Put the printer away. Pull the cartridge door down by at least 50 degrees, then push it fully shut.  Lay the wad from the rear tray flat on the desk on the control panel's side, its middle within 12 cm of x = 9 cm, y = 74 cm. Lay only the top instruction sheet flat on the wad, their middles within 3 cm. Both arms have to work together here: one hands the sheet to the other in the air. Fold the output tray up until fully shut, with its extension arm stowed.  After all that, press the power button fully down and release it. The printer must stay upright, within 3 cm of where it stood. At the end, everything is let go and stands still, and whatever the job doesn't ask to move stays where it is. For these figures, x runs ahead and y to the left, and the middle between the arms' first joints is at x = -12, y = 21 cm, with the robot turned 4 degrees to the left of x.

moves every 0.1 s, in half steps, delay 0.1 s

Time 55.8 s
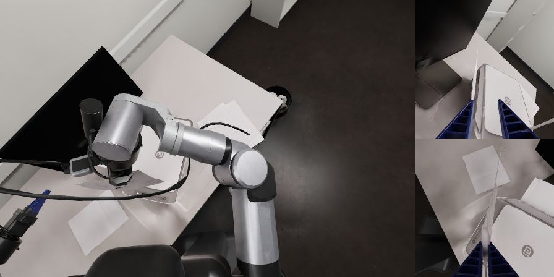C571 R410640268445580475465506594008e502608268 L331664262535526590583447483031e348647152

L710328543529592594500e433420579
L691388501523582591500e451424569
L666428478521572585500e464426565
L632460466519562574500e476432555
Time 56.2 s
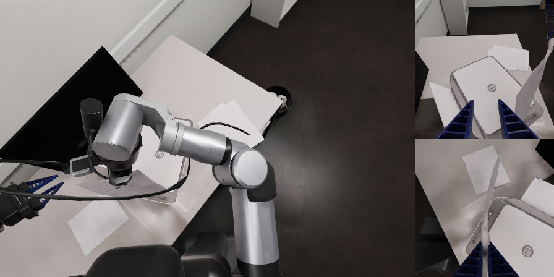C571 R410640268445580475465506594008e502608268 L370635267561545565570507429031e337633165

L598482463514550562500e484442543
L565494471511534546500e491456532
L534498481506520529500e496476517
L512500492502508511500e498490507
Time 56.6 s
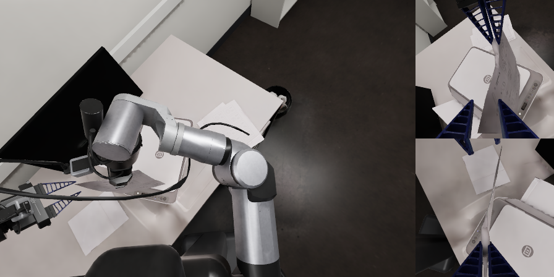C571 R410640268445580475465506594008e502608268 L388632261558564551536536414031e334622174

hold
hold
hold
hold
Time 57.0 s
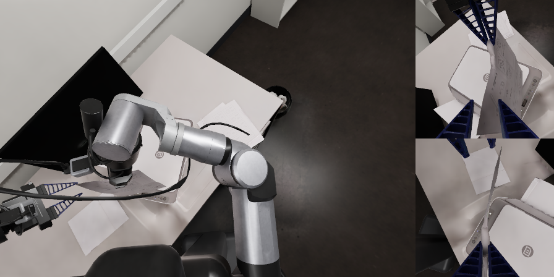C571 R410640268445580475465506594008e502608268 L389632260557565550533537413031e334621174

hold
hold
hold
hold
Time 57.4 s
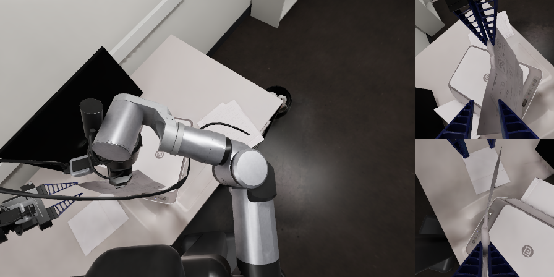C571 R410640268445580475465506594008e502608268 L389632260557565550533537413031e334621175

hold
hold
hold
hold
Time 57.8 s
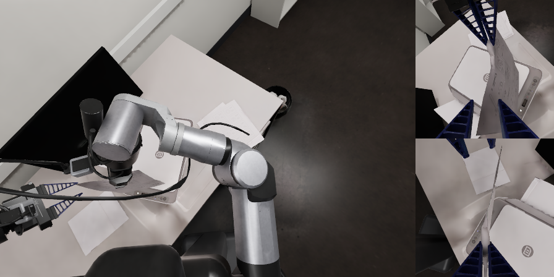C571 R410640268445580475465506594008e502608268 L389632260557565550533537413031e334621175

hold
hold
hold
hold
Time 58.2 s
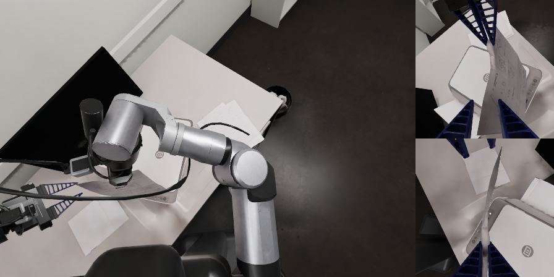C571 R410640268445580475465506594008e502608268 L389632260557565550533537413031e334621175

hold
hold
hold
hold
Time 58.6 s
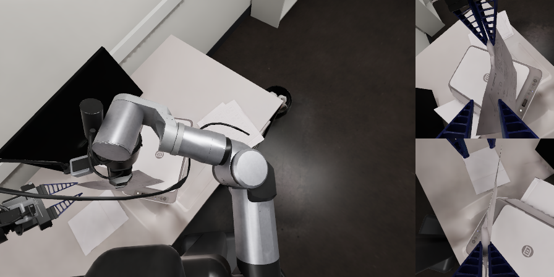C571 R410640268445580475465506594008e502608268 L389632260557565550533537413031e334621175

hold
hold
hold
hold
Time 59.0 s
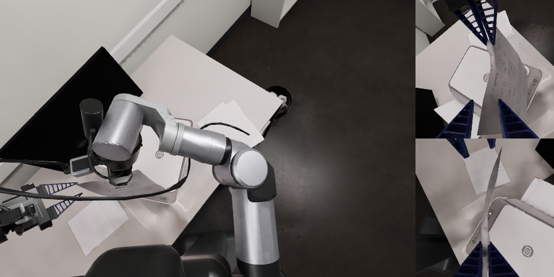C571 R410640268445580475465506594008e502608268 L389632260557565550533537413031e334621175

hold
hold
hold
hold
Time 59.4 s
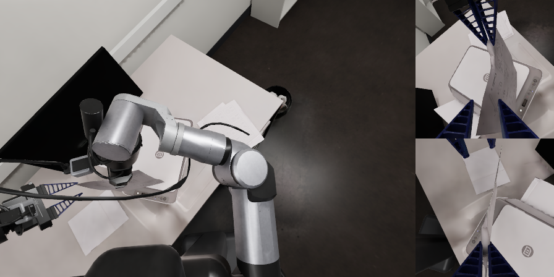C571 R410640268445580475465506594008e502608268 L389632260557565550533537413031e334621175

hold
hold
hold
hold
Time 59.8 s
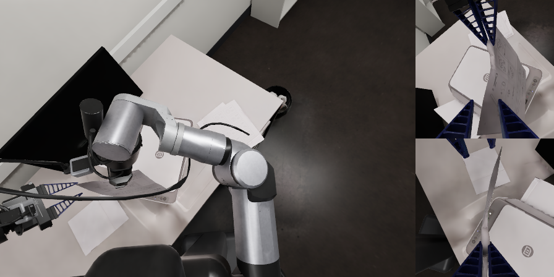C571 R410640268445580475465506594008e502608268 L389632260557565550533537413031e334621175

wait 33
L511518506501500502520
L522536513501500502520
L517530507497500500511
L514526507
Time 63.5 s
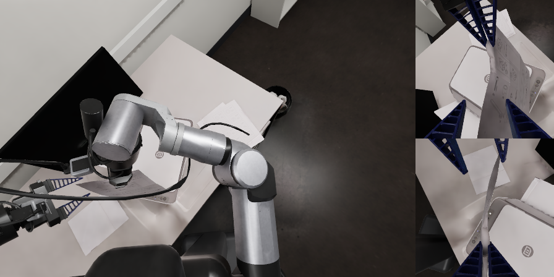C571 R410640268445580475465506594008e502608268 L392635262556565550532539414050e334621174

L516528510
L518530506
L510516502e498512504
L507514502e500514506
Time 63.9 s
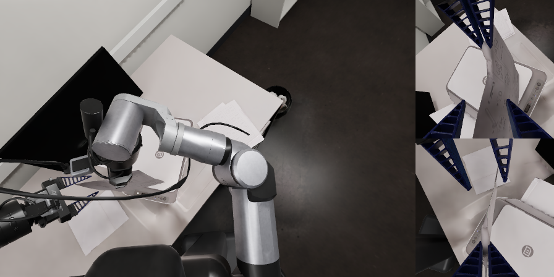C571 R410640268445580475465506594008e502608268 L394640264556566550533538413051e334621174

L510514505
L510514505
L505512503
L505510503
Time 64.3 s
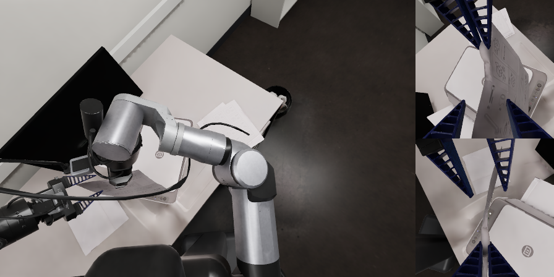C571 R410640268445580475465506594008e502608268 L396643265556566550533538414051e334622175

L507510502
L507510502
L504512502
L503508500
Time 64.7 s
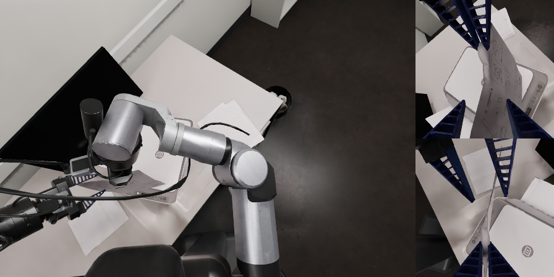C571 R410640268445580475465506594008e502608268 L397644265556566550533538414051e334622176

L502504499500500500460
L500502500500500500460
L500502500500500500463
L500502500500498500482
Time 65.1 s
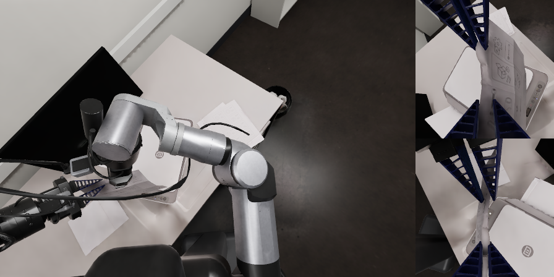C571 R410640268445580475465505594008e502608268 L397645265556566550532538413014e334622175

L500502500499500498490
L500500500500500497491
L500500500500498500491
hold
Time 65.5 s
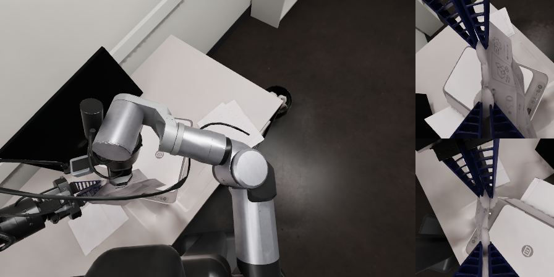C571 R410640269445580475465505594008e502608268 L397645265556566550533538414010e334622175

hold
hold
hold
hold
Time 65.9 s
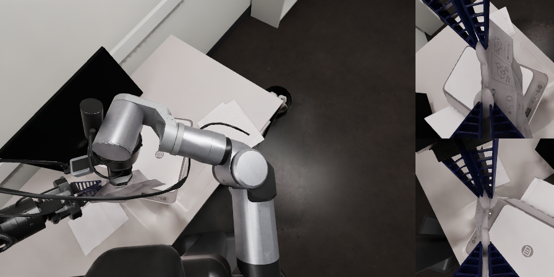C571 R410640269445580475465505594008e502608268 L397645265556566551533538414010e334622175

hold
hold
R500500500500498500528
R500500500500498500528
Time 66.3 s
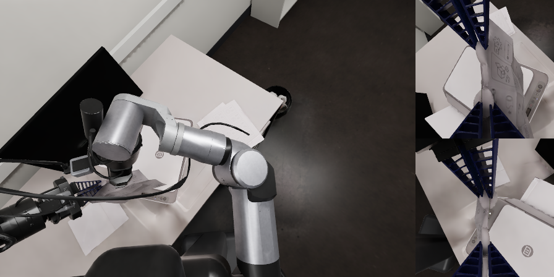C571 R410640269445580475465505593012e502608268 L398645265556566551533538414010e334622175

R500500500500500500521
hold
hold
hold
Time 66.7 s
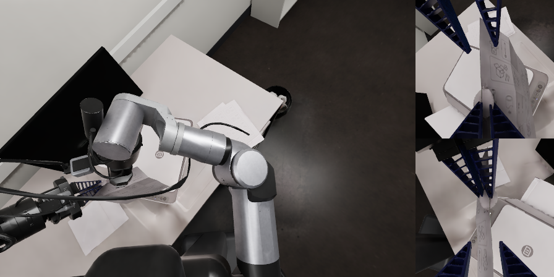C571 R411640269445580475465505593035e502608268 L398645265556566551533538414010e334622175

hold
R517478507 L500494500498500504491
R532458512 L500488500497500505491
R534452518 L498486501498502507491
